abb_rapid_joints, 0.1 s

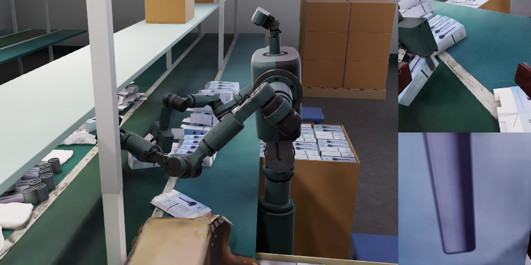R joints 154 -104 29 60 33 -99 -151, 481 -119 57, 18 -5 -98, 49 -86 13, 59. L joints -139 -85 122 -66 -90 97 99, 437 126 194, -43 -78 -44, -75 59 -30, 86. Camera 49 1706 857, 13 -93 -34, -99 -14 0
T_ROB_R: MoveAbsJ [154.0,-104.3,29.4,60.4,33.4,-99.2,-151.2], vmax, fine, tool0;
T_ROB_R: g_MoveTo 59.0;
T_ROB_L: MoveAbsJ [-139.5,-85.4,121.8,-66.0,-89.6,96.7,99.2], vmax, fine, tool0;
T_ROB_L: g_MoveTo 85.6;

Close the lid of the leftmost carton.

T_ROB_R: MoveAbsJ [157.5,-105.6,29.6,48.1,34.9,-94.1,-153.1], vmax, fine, tool0;
T_ROB_R: g_MoveTo 54.9;
T_ROB_L: g_MoveTo 85.5;
